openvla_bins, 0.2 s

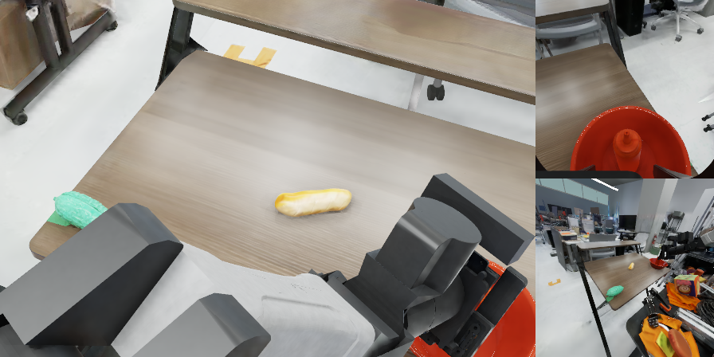R 190 129 687, 64 -8 76, 66 57 -49, 61. Camera 698, 0 -66 -75

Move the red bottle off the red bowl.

133 128 135 128 128 128 215
